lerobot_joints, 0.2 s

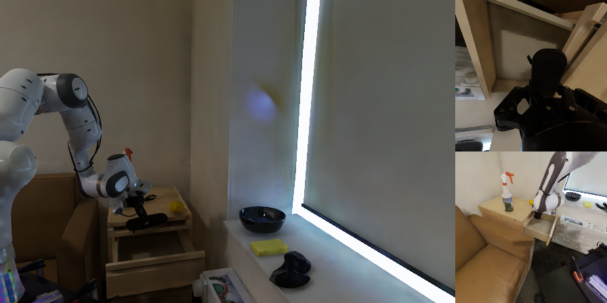R joints 27 46 -14 -117 14 183 37, 656 100 17, 40 -6 -91, 52 84 17, 61. Camera -345 -807 554, 88 45 -16, 46 -89 3
{"j1.pos": 26.7, "j2.pos": 46.1, "j3.pos": -14.1, "j4.pos": -116.7, "j5.pos": 13.6, "j6.pos": 183.0, "j7.pos": 36.7, "grip.pos": 68}

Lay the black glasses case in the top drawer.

{"j1.pos": 23.0, "j2.pos": 48.4, "j3.pos": -10.0, "j4.pos": -120.2, "j5.pos": 16.1, "j6.pos": 190.1, "j7.pos": 39.3, "grip.pos": 25}
